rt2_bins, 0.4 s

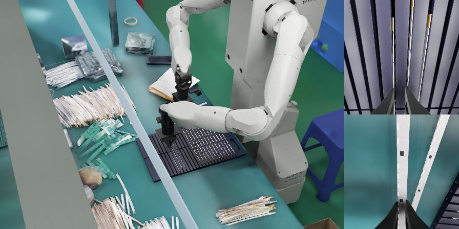R 374 -68 45, 3 5 -100, -13 99 5, 8. L 523 105 27, -3 0 -100, -100 3 3, 13. Camera 1083 1425 1556, -29 -67 -68, -92 40 0

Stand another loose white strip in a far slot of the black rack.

0 154 135 154 151 105 100 248 129 129 140 114 141 141 192
